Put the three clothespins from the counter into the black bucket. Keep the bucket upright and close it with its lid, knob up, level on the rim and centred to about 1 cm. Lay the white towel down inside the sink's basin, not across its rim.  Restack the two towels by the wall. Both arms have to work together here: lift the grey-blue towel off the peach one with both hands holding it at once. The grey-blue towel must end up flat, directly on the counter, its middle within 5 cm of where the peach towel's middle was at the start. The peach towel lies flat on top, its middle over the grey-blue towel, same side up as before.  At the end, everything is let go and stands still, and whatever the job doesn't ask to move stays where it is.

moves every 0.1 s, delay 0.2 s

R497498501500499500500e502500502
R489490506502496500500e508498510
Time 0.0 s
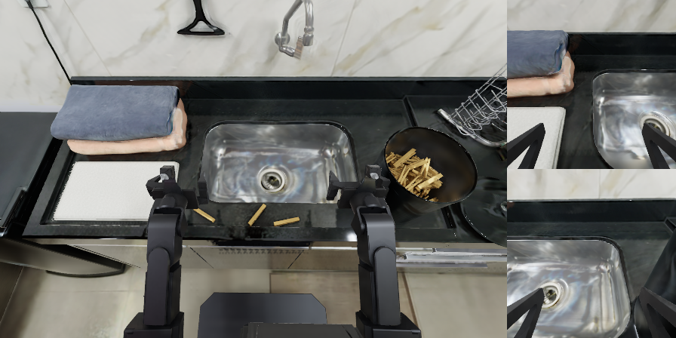C562 R565660327497536593600502503099e578672212 L454659326502536593600499499099e441672210

R475482511503492499500e515496520
R465473515504487497500e525493533
R456467516505484497500e531488541
R452469511505482495500e535483545
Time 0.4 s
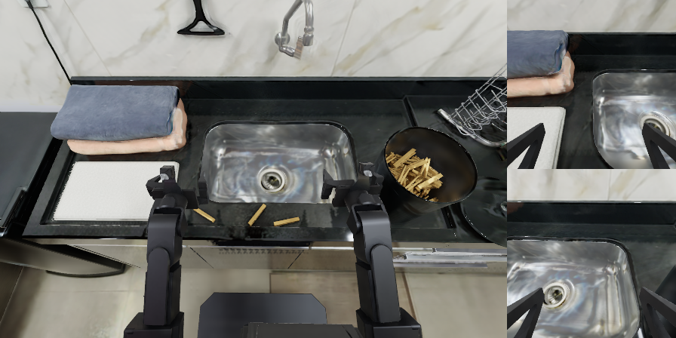C562 R558658329490535593599502510099e582671216 L454659326502536593600499499099e441672210

R447473504503479493500e538478548
R450481497501480491500e539472549
R456489492500480488500e540466549
R464502485497481486500e539461545
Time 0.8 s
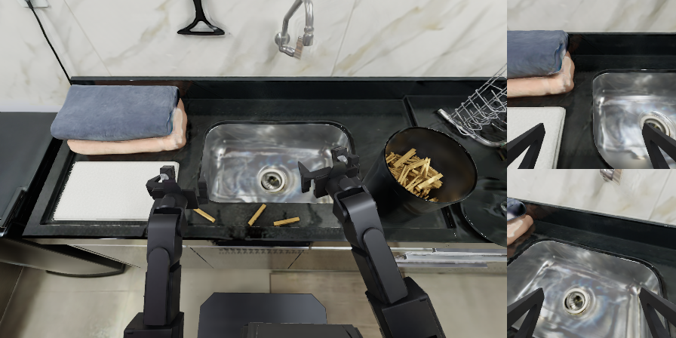C562 R541650333471534590595497531099e593666230 L454659326502536593600499499099e441672210

R478511483495484485500e538457541
R489520480492486483500e535455536
R503525480491489482500e532455530
R513527480491492484500e529456523
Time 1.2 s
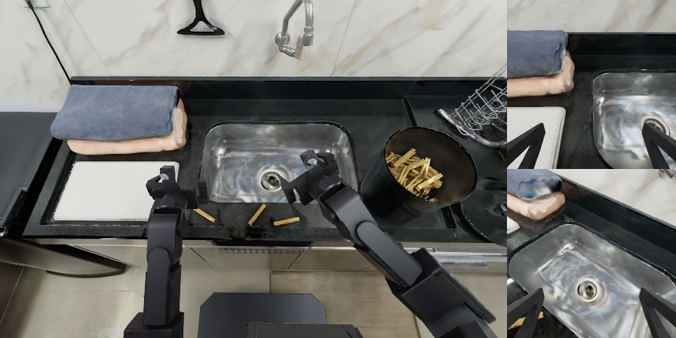C562 R527651328457545578582485555099e609651248 L454659326502536593600499499099e441672210

R522527481491495484500e526458517
R525524483492496485500e522463513
R524518487494498489500e517469509
R521512490495499491500e513477506
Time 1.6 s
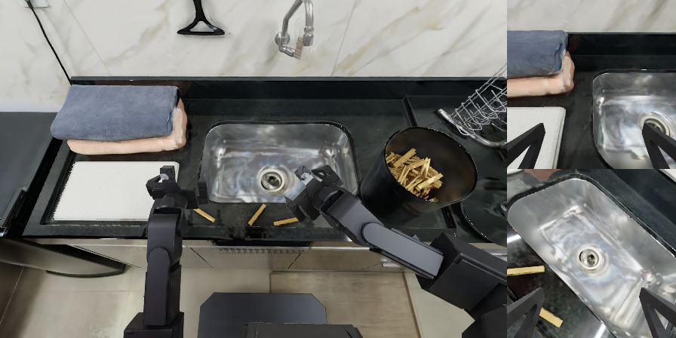C562 R532665319463567564570476567099e621634257 L454659326502536593600499499099e441672210

R514506493497499494500e508485503
R505499498e503492502
R501496499
R500495500
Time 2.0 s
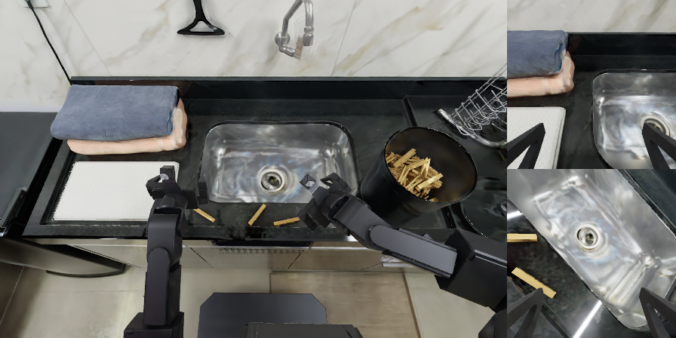C562 R539671315470575559567473569099e625626259 L454659326502536593600499499099e441672210

R500495501
R500496501
R500496501
R501497500
hold
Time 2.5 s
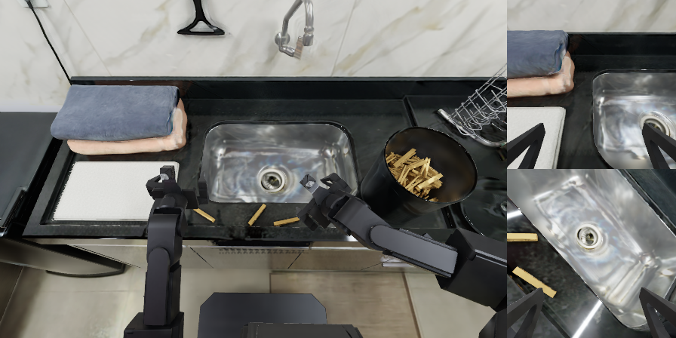C562 R539671315469575559567473569099e625626260 L454659326502536593600499499099e441672210

hold
hold
hold
R499501499499499499460 L494500500498500500461
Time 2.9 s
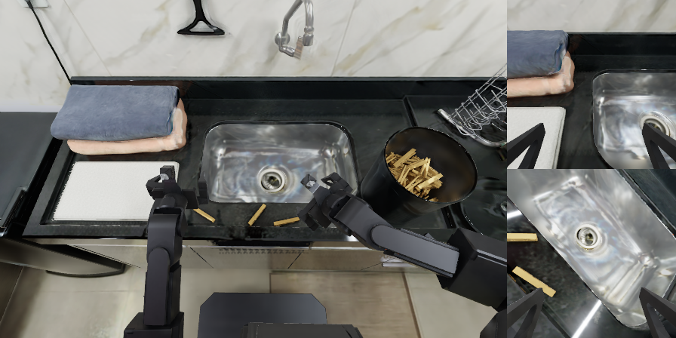C562 R539670315469575559567473569099e626625260 L454659326502536593600499499099e441672210

R498502499498497498460 L489500501496500500461
R496504498496493495460 L475499502492500501476
R496507498495491493476 L462495505490499501500
R495508500495490493492 L454490508491498502500
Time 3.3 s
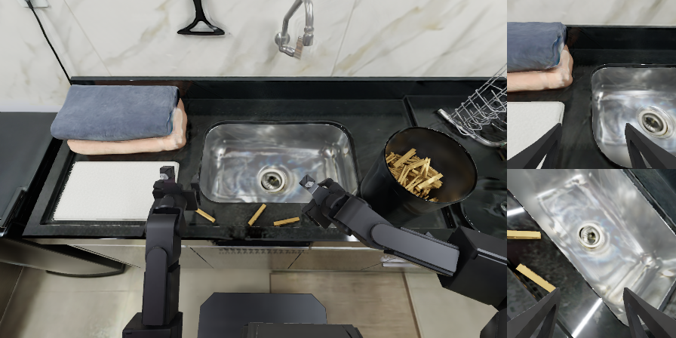C562 R538671314469577555563473573057e626624261 L453662325504543590600498497060e439671211

R497511500494490491500 L457493507490498502500
R496509502496492493500 L462498505490498502500
R493508502496492494500 L462498506490499501500
R494510499494491492500 L460499506489499501500
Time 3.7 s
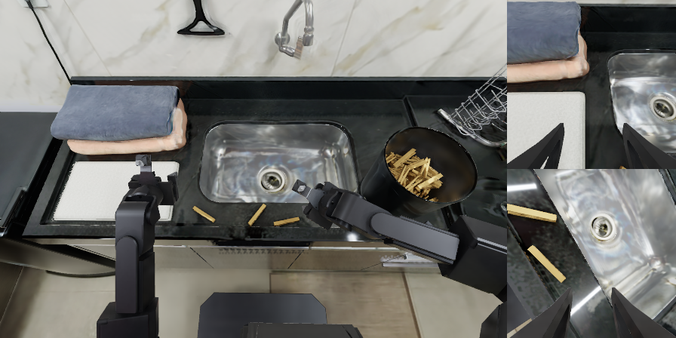C562 R537673311470584544548473584040e625620265 L438660326503557582600498498059e428668217

R494508501495492493500 L460497506490498502500
R494508502496492494500 L461497506490498501500
R495510500495491493500 L461499505489499500500
R495509500495492493500 L461498506490498501500
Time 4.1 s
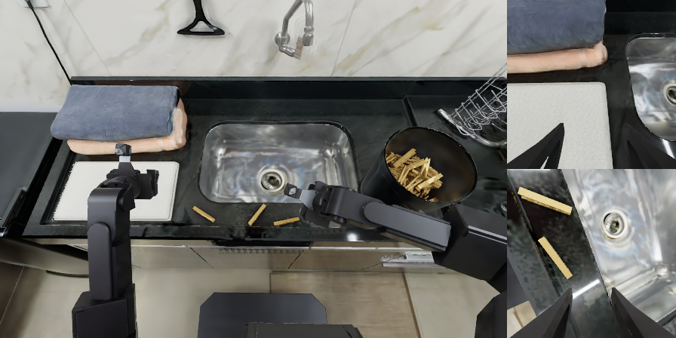C562 R535676310473590534533476591040e622618270 L426661327503570572600499497059e418663222

R494508502496491493500 L459497505489497502500e463473513
R493509501495490493500 L461498505488499500500e460468513
R494509501495492493500 L461499504488500503500
R494509501495492493500 L467501505490499501500
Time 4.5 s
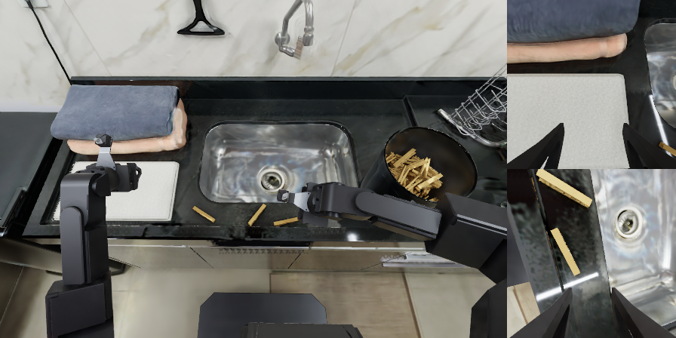C562 R534678308478595523517481597040e618616275 L412661328503580560600498498059e407655227

R494509500495491493500 L476503504491500500500e474472510
R494508502496492493500 L476503503491499500500e471468507
R493510501495491492500 L473499501492499504500
R494513500494489492500 L484498503495499501500
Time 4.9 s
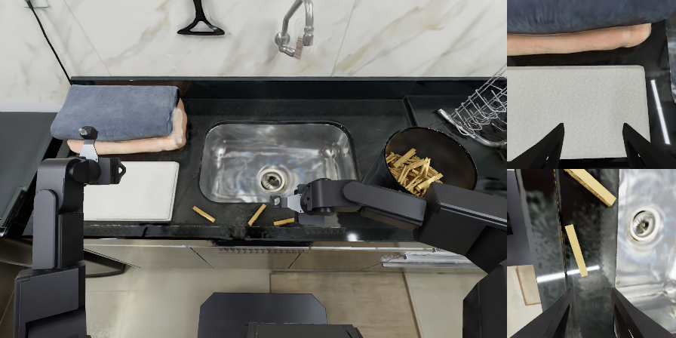C562 R532681306485598513502487599040e612614281 L402661329503588548600498498059e396645231

R494511502496493494500 L495502503e486481503
R498509505498497495500e485492512 L498503502e484479499
R498509503498496496500e486491512 L491499498498500504500
R498509504498495496500 L495497501
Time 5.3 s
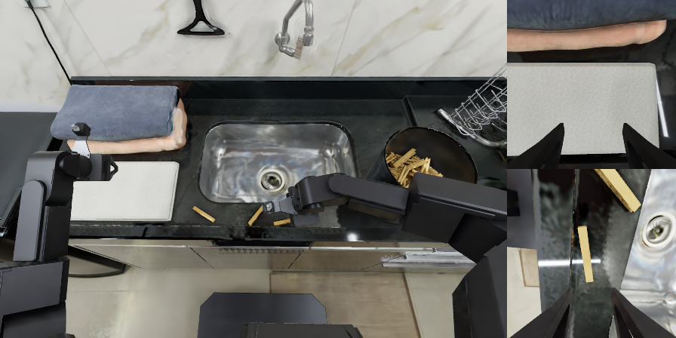C562 R530685305493600504489495599040e606613286 L397661330503590543600498499059e390638232

R497510502497496497500 Le491486500
R498507502498498497500 L500499502e488482500
R498506503499499498500 L495497499499501503500
R497506504499498498500 L499495502
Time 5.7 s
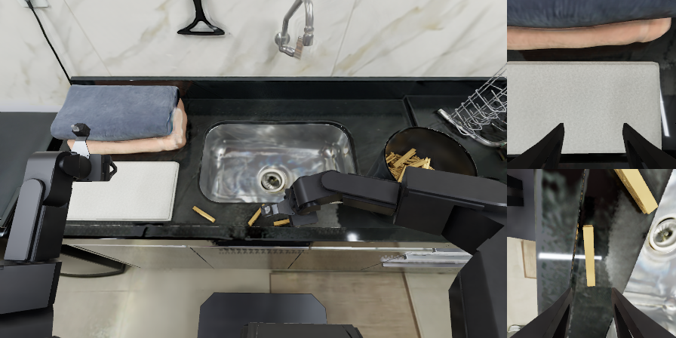C562 R530688305498600501482499598040e602611289 L397662329502591542600498499059e387633232

R498506503e491497506 L502499502
R497503503e494496505 Le493489499
R498501504 L502501500e494490500
R497501502 L498500498
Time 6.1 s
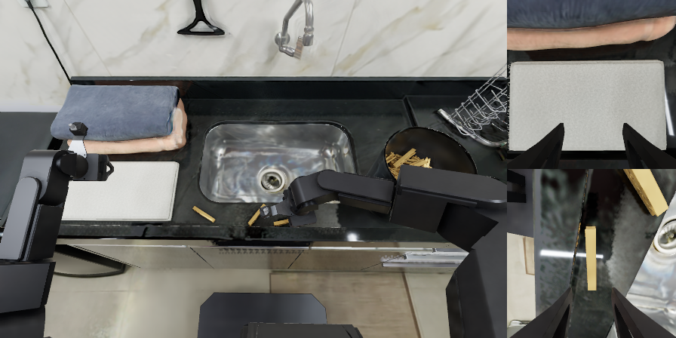C562 R531689305500600499480501598040e600610290 L396661330501591542600500499059e385630232

R497501502
R498501501
hold
hold
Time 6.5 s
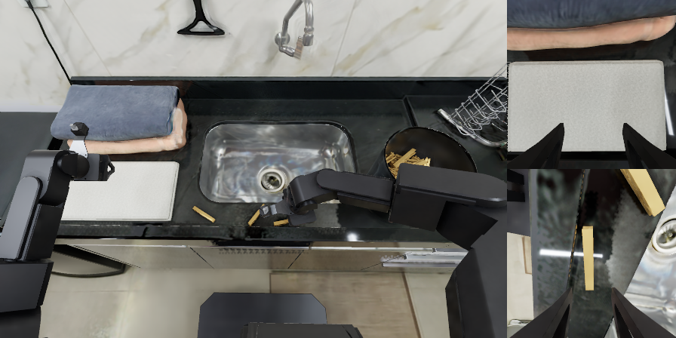C562 R530689305500600499480501598040e599610291 L395661330500591542600500499059e384629232

hold
hold
hold
hold
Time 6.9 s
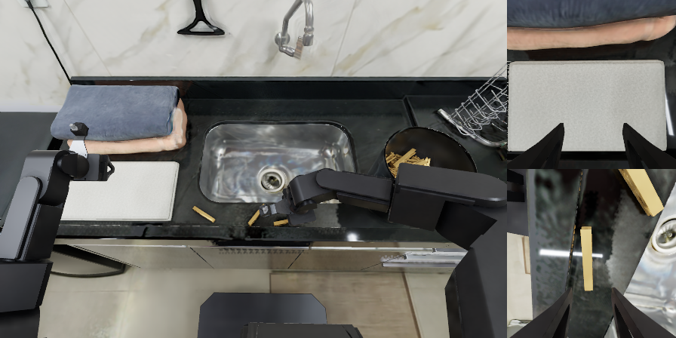C562 R530690305500600499480501598040e599610291 L395661330500591542600500499059e384628232

R500503501500499500500
R500506502
R500510503
R501512502501499499500
R502510500
R502511496
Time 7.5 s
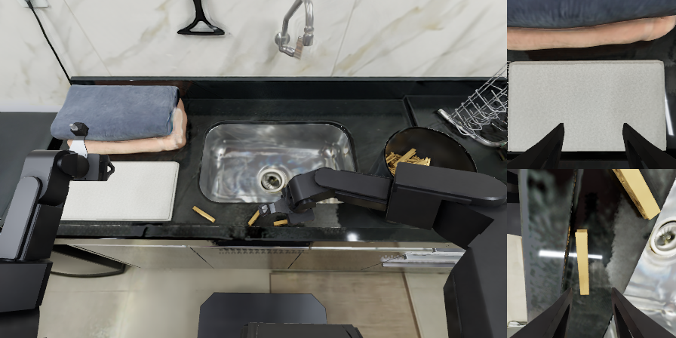C562 R529691307499600500479500598040e598610291 L395661330500591542600500499059e383628232

R502513495
R501514495
R501510495
R501508496
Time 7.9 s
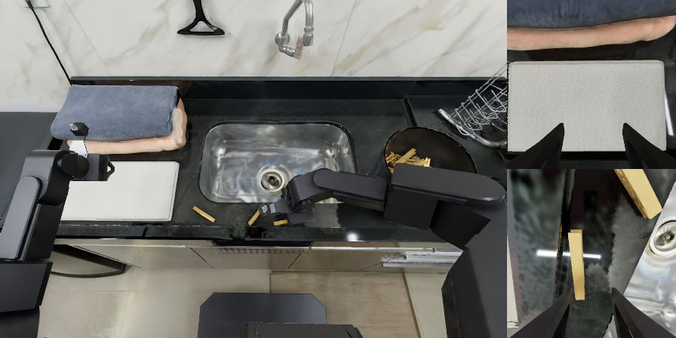C562 R530693308499600500479500598040e597611291 L395661330500591542600500499059e383628232

R501509496
R501509495
R502507494
R502506495
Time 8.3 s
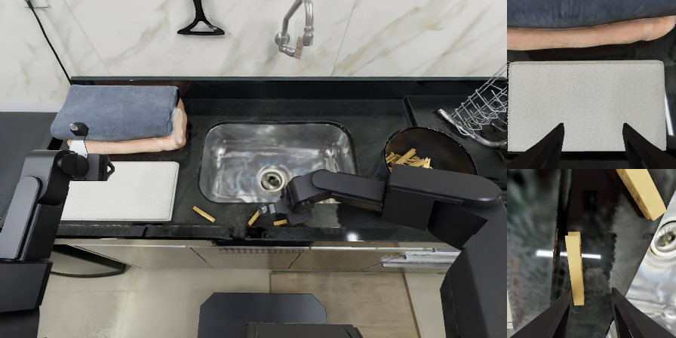C562 R529695308499600501479499598040e597612291 L395661330500591542600500499059e383628232

R501505496
R502505496
R502505496
R501504496
R501502498
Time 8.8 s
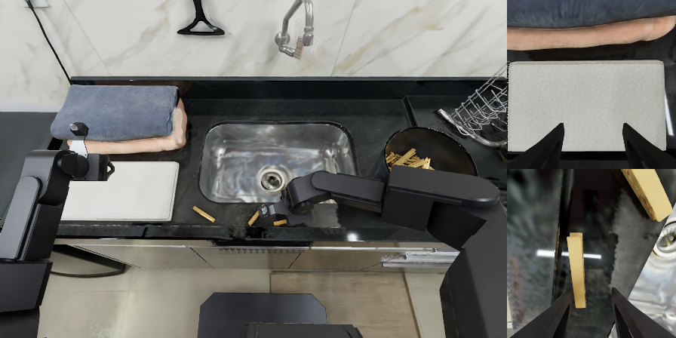C562 R530696307500600500479500598040e597612291 L395661330500591542600500499059e383628232

hold
hold
hold
R500500500500500500460
R500500500500500500460
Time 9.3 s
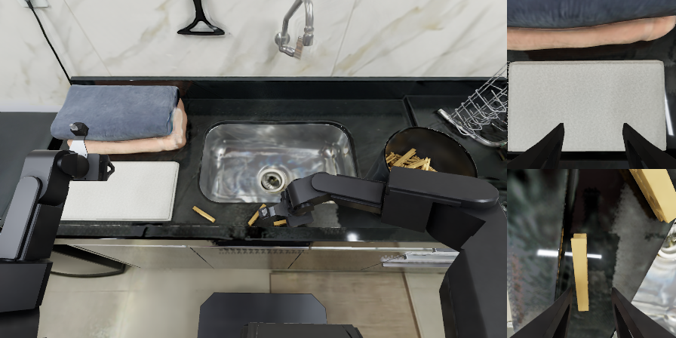C562 R530696307500600500479500598040e597613291 L395661330500591542600500499059e383628232

R500500500500500500476
R500500500500500500491
R500500500500500500491
R500500500500500500491
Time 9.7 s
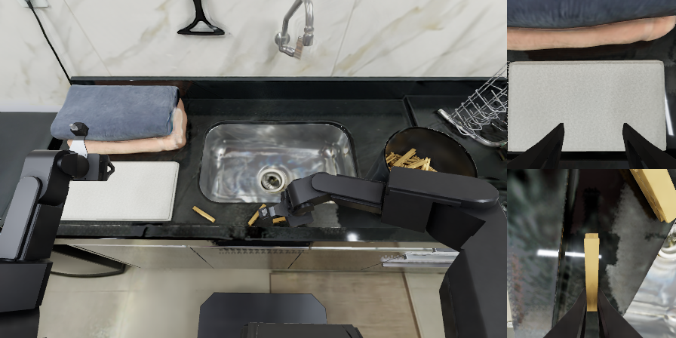C562 R530696307500600500479500598010e597613291 L395661330500591542600500499059e383628232

R501494500
R501487500
R504472503500501502491
R509459505500502504491
R519446515503504505491
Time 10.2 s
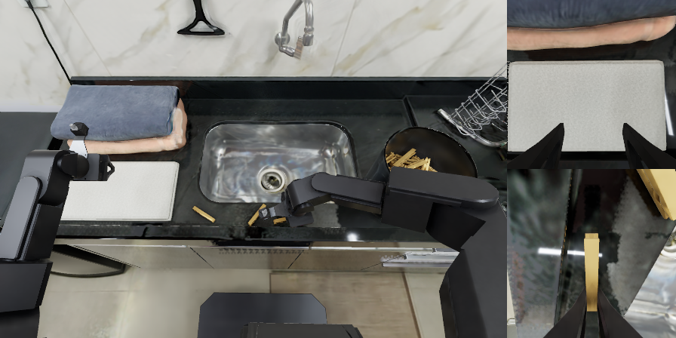C562 R530696305501600498479502598010e598612290 L395661330500591542600500499059e383628232

R523440517503505505491
R525440514503505506491
R526441515503506506491
R527441513502506506491e532457483
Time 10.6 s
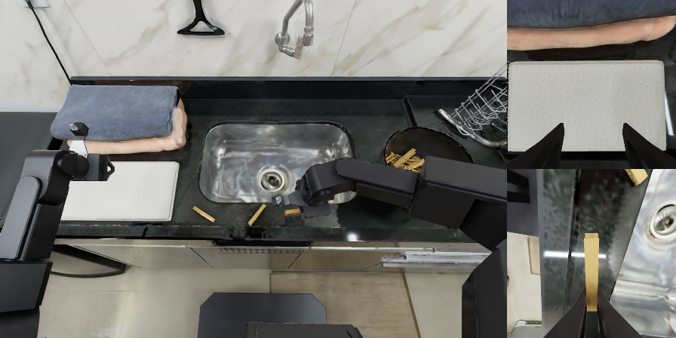C562 R539679308497600497485502599010e608602287 L395661330500591542600500499059e383628232

R527441515504506505491e529455482
R529441514504505504491
R530446509502505505491
R531448512502507505491
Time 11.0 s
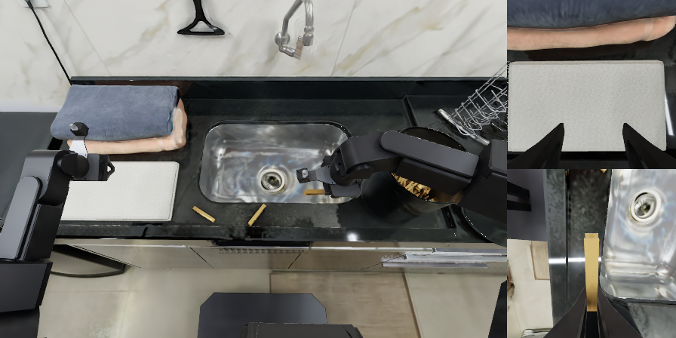C562 R550658312489599499494500600010e621587281 L395661330500591542600500499059e383628232

R531446515503507505491
R532459517504507505491e518472476
R534472518504508505491e516478478
R534482514501508503491
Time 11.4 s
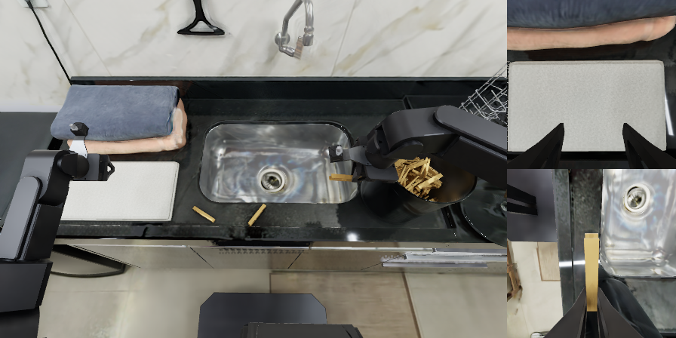C562 R561641314483599499500501600010e629577272 L395661330500591542600500499059e383628232

R534490513500508504491
R535494515502507505491
R540496516502509505491
R528495512502507502491
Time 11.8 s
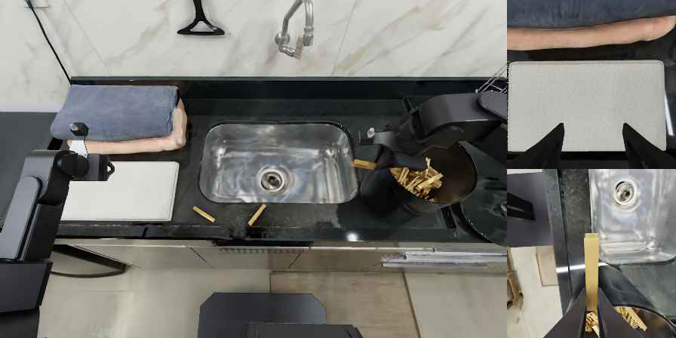C562 R573636318478597501507500600010e634573265 L395661330500591542600500499059e383628232

R526497511501507503491
R529499511501505505491
R539500514501508504491
R532499512501508502491
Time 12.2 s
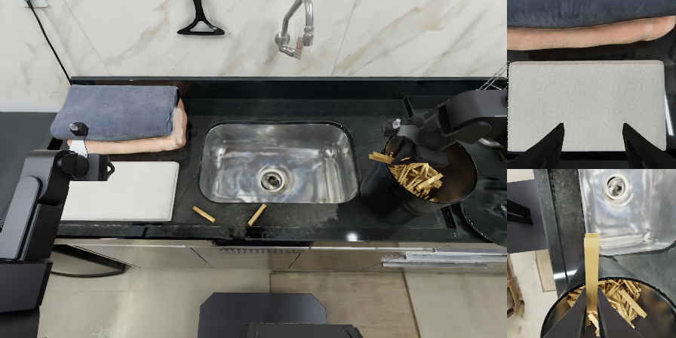C562 R583636322473596503513500599010e637573261 L395661330500591542600500499059e383628232

R523497510501506502491
R518497508501504503491
R520498508501505503491
R518498507501505502491
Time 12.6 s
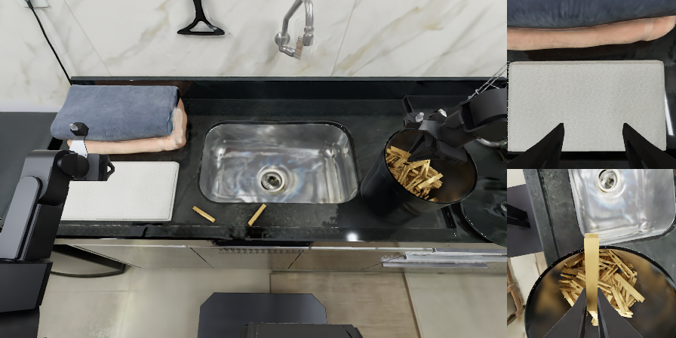C562 R594637325470595505520501598010e638574259 L395661330500591542600500499059e383628232

R516497506501504502491
R512496505502503502491
R509496504502503501491
R508496503
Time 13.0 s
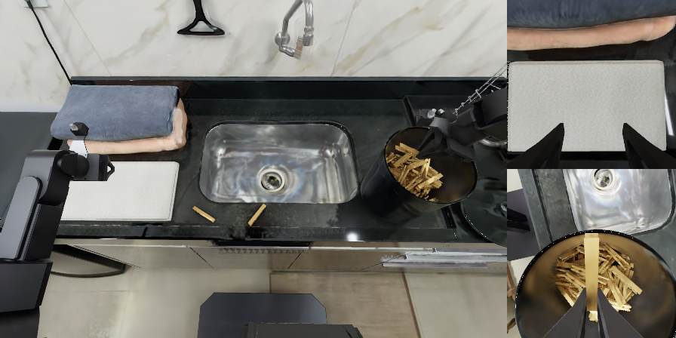C562 R599638327468595506523501597010e639575258 L395661330500591542600500499059e383628232

R509497504501502502491
R510497505501503502491
R509497504501503501491
R506496503
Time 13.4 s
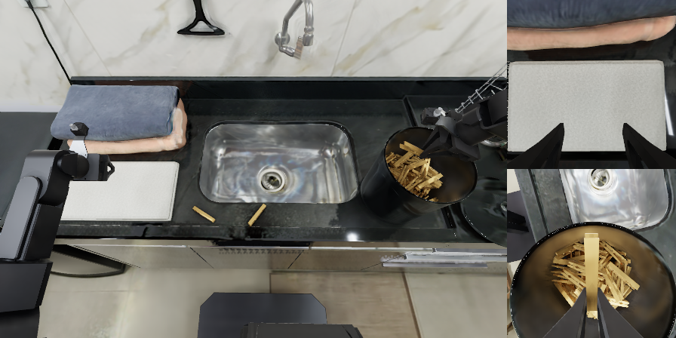C562 R602638328467594507525501597010e639575258 L395661330500591542600500499059e383628232

R504496502
R503496502
R502496502
R502496502
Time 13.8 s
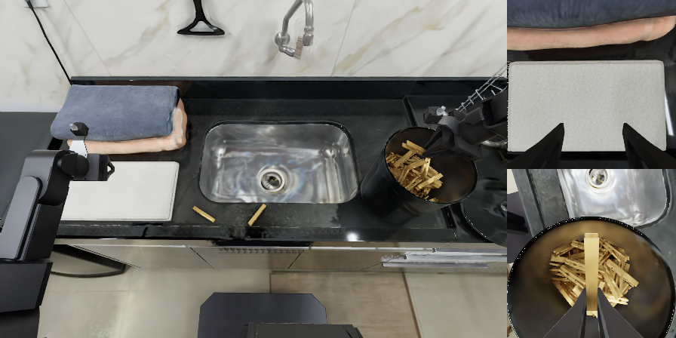C562 R603638328467594507526501597010e639575258 L395661330500591542600500499059e383628232

R503497501
R502499500
hold
hold
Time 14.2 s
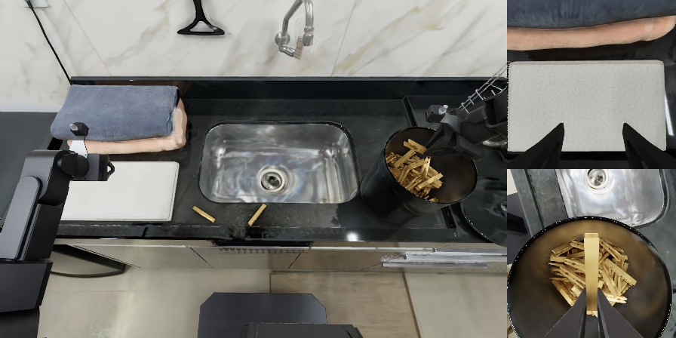C562 R603637328467594509527501596010e639575258 L395661330500591542600500499059e383628232

hold
R499508499
R499516499
R497528497
R496534498
R495526497
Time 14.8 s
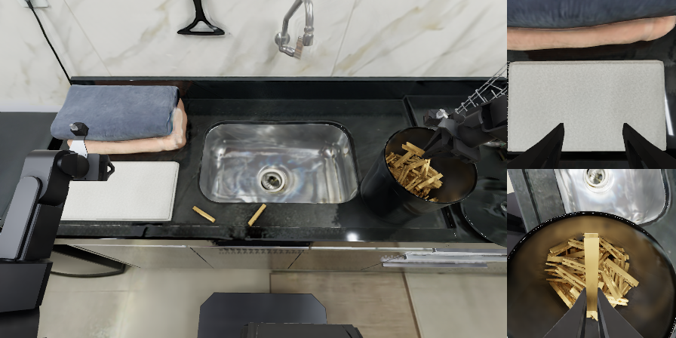C562 R604641328467594509527500596010e639577257 L395661330500591542600500499059e383628232

R495523499
R495524503
R493522501
R494515501
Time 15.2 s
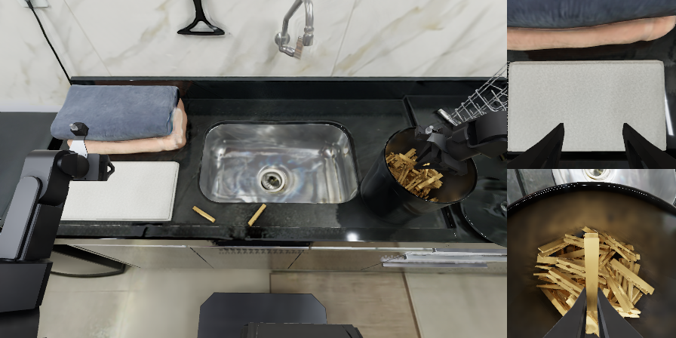C562 R605653327467594510527500596010e640582258 L395661330500591542600500499059e383628232

R495504504
R495501503
R494500502500499501531
R495500502500499501531
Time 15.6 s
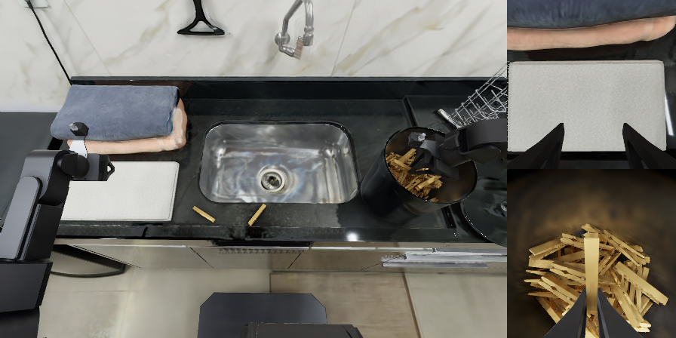C562 R605658327467594509528501596010e639585258 L395661330500591542600500499059e383628232

R495500502500499500525
R495500502500499500506
R495500501
R497500501
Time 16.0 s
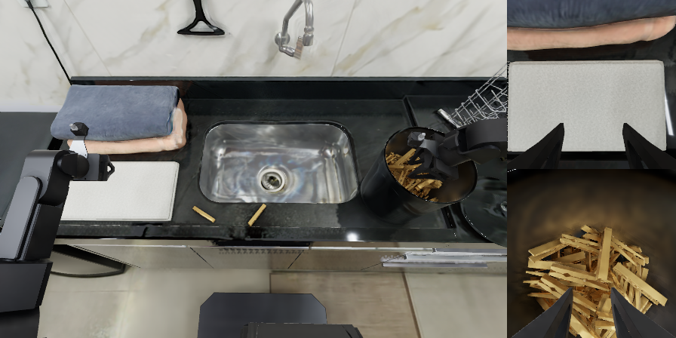C562 R604658327467594509527500596039e639585259 L395661330500591542600500499059e383628232

hold
R499492500
R500483500
R498465501
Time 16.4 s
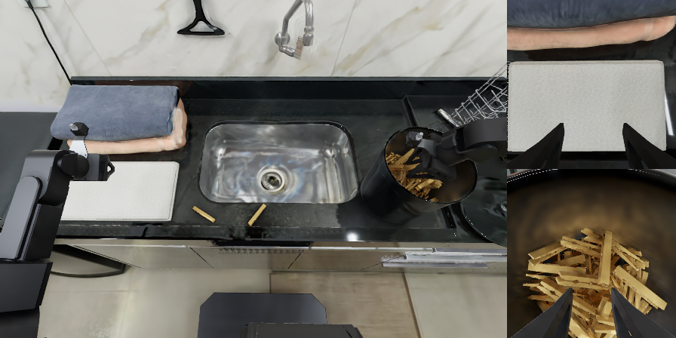C562 R603658327467594509527501596039e639584259 L395661330500591542600500499059e383628232

R499450502
R489449498
R479455494
R464463489
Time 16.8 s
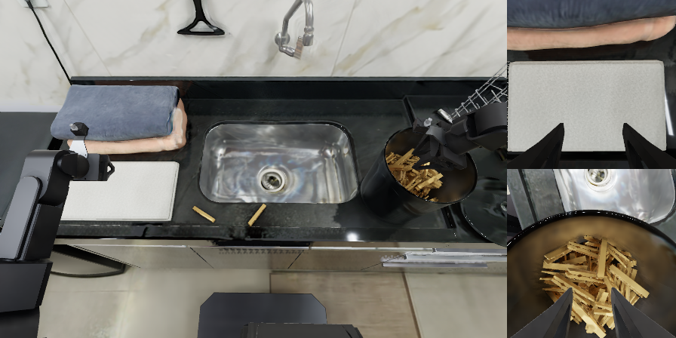C562 R602645328466594508528501596039e639580259 L395661330500591542600500499059e383628232

R456465488
R454467487501497500500
R454469487501496500500
R464477490501496500500
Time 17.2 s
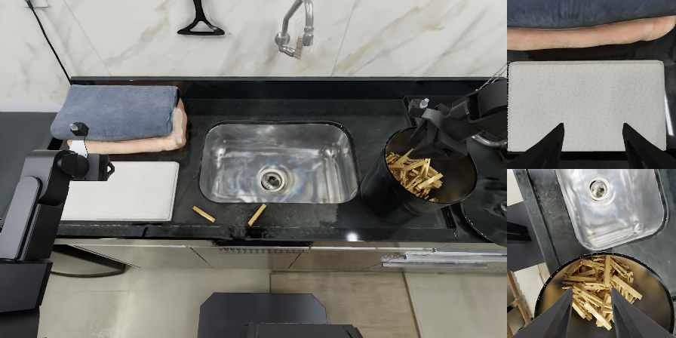C562 R589630326467594509531501595039e639573257 L395661330500591542600500499059e383628232

R474484492501496500500
R490492495
R496495497
R498497498
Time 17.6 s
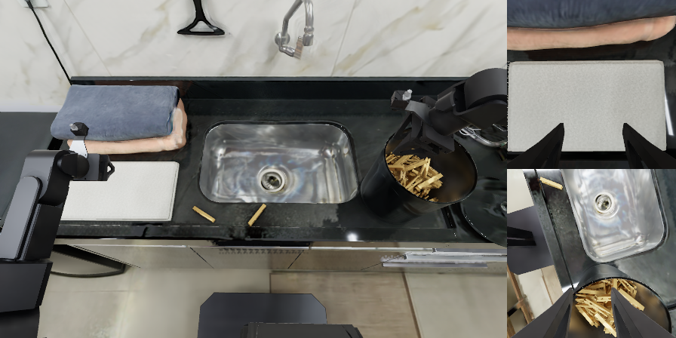C562 R577623324466594509529501596039e638570259 L395661330500591542600500499059e383628232

R498496498
R498497498
R498497498
R498497498
R499498499
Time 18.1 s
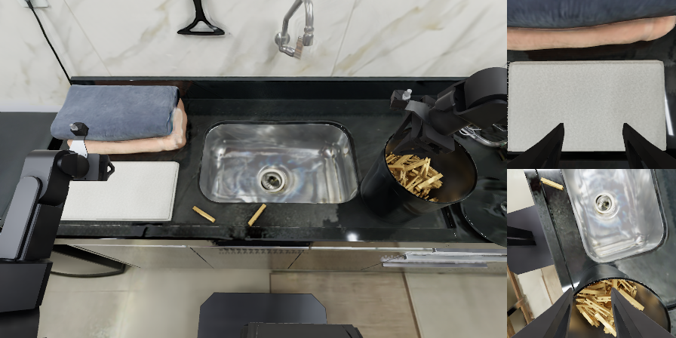C562 R577622324467594509528501596039e638570259 L395661330500591542600500499059e383628232

hold
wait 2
R497504501500498499500e497500505
R487514506500495497500e490502516
R472529512501490494500e479505533
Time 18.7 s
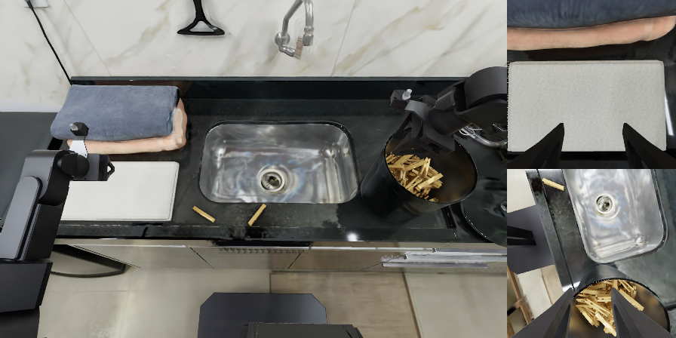C562 R576622323467594509527501596039e637569260 L395661330500591542600500499059e383628232

R457545513501484491500e466510547
R448562509499479490500e455517555
R440572504498476489500e444523558
R434575498499473489500e434527557
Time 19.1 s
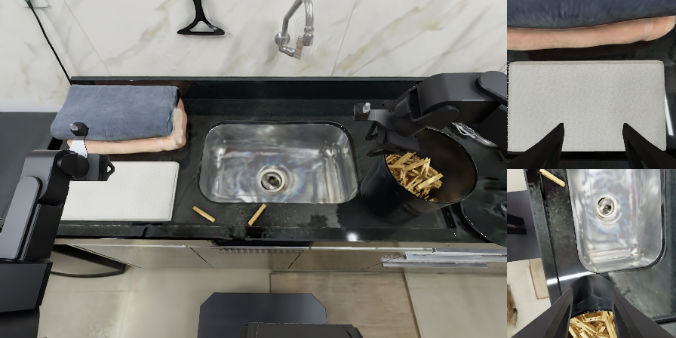C562 R563632327474596508508494600039e627571272 L395661330500591542600500499059e383628232

R429576489499470490500e426531551
R429574479499469490500e421534542
R431570473499469491500e419535533
R436562468499471492500e422534522
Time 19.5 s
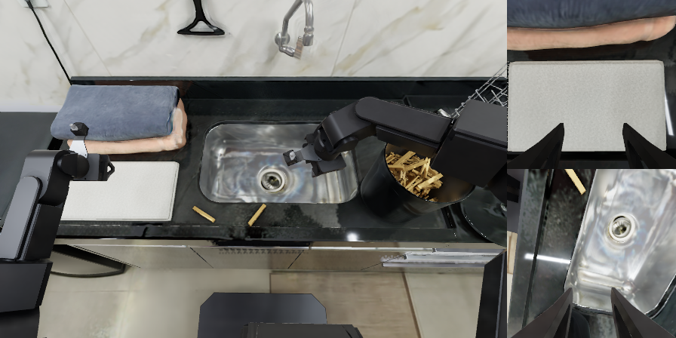C562 R535660326487599502465494593039e601580294 L395661330500591542600500499059e383628232

R444553469500475493500e430531513
R454542471499479495500e441526506
R467532477499484497500e456520501
R483521487500491498500e475514499
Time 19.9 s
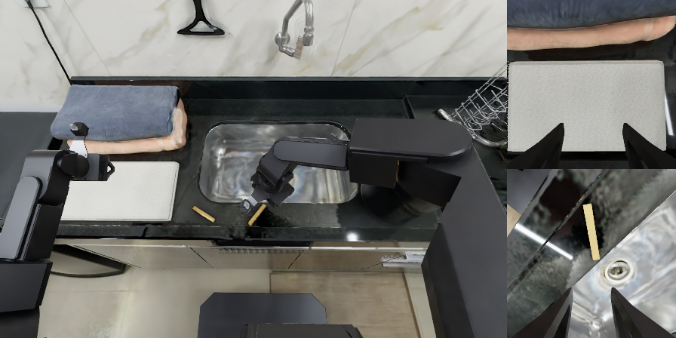C562 R509681314497600500429498570039e572590303 L395661330500591542600500499059e383628232

R496512495e491509499
R503508500
R504507501
R504507500
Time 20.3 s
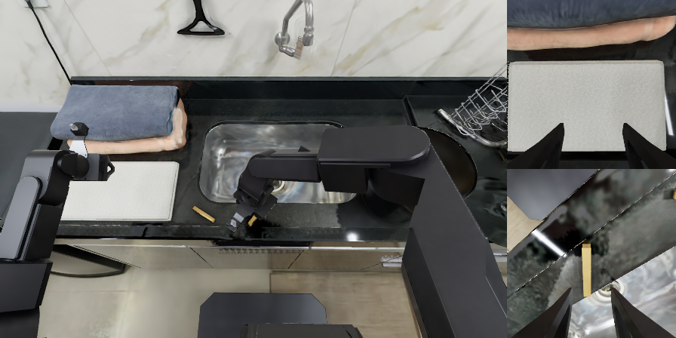C562 R501686309499600499420499560039e561594303 L395661330500591542600500499059e383628232

R503507500
R503507500
R502505499
R502503500
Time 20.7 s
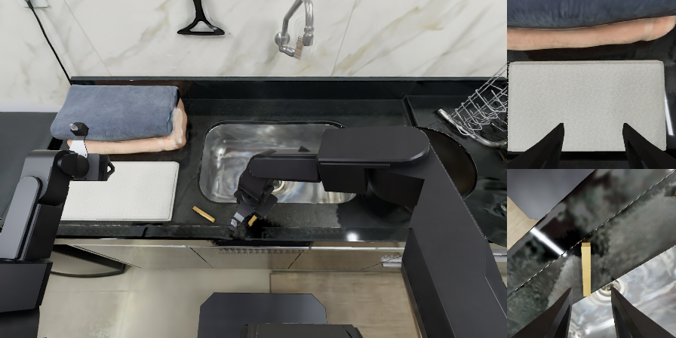C562 R501687310499600500420499561039e561594303 L395661330500591542600500499059e383628232

hold
hold
hold
hold
